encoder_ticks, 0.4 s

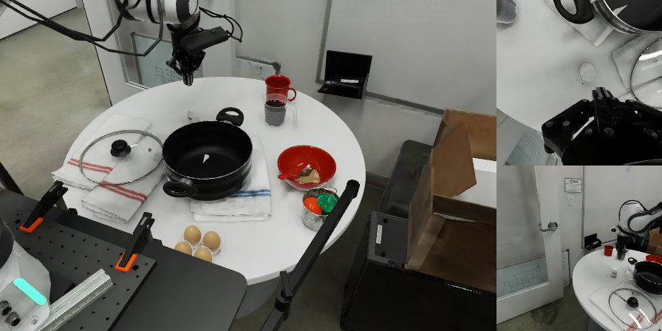R joints -4 63 14 -71 -15 133 -51, 741 80 175, 0 2 -100, -90 44 1, 0. Camera -128 -437 753, 69 25 -68, 35 -94 1
2002,2764,2203,1244,1881,3566,1465,0

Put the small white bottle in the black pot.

1886,2805,2303,1216,1869,3642,1329,1
